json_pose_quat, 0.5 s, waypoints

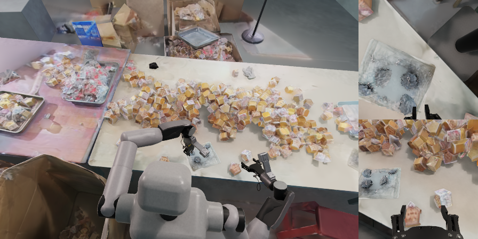R 361 -424 178, 74 32 -58, 39 -92 -1, 70. L 426 -77 80, -11 -14 -98, -76 65 -1, 17. Camera -116 -28 1276, 56 3 -83, 9 -100 2
{"right": {"position": [0.361, -0.424, 0.178], "rotation": [0.096, -0.873, -0.173, -0.446], "gripper": 0.070}, "left": {"position": [0.426, -0.077, 0.080], "rotation": [0.078, 0.416, -0.905, 0.042], "gripper": 0.017}}

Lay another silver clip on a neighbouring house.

{"left": {"position": [0.414, -0.126, 0.062], "rotation": [0.092, 0.446, -0.889, 0.046]}}
